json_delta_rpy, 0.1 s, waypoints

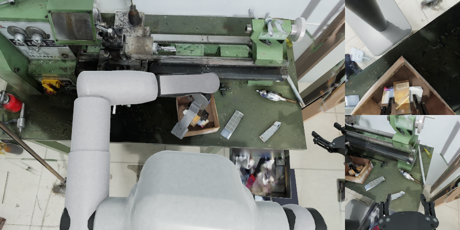R 261 -431 254, 76 30 -58, 38 -93 1, 70. L 369 -46 43, 1 0 -100, 54 84 0, 50. Camera 61 39 971, 31 1 -95, 4 -100 0

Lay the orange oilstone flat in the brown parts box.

{"left": {"position": {"x": 0.2, "y": -0.1, "z": -2.0}, "rotation": {"roll": 0.2, "pitch": 0.2, "yaw": -0.1}, "grip": 0.37}}
